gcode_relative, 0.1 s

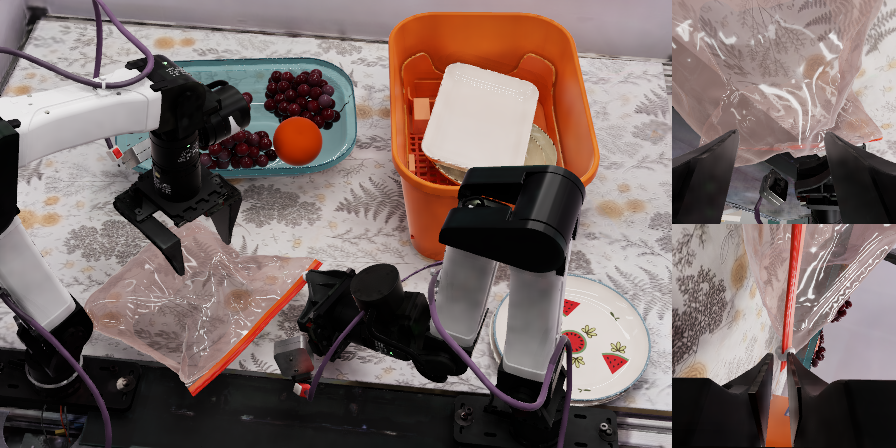R 159 -2 63, 47 81 -35, 15 32 94, 13. L 148 142 127, 0 7 -100, 79 -61 -4, 71. Camera -694 -139 1145, 66 8 -74, 12 -99 0

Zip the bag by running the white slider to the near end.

T1 G91 G1 X-9.5 Y4.9 Z0.0 A-0.1 B-0.2 C-0.1 S8.1
T2 G91 G1 X0.0 Y0.0 Z0.0 A0.1 B0.1 C0.0 S70.4
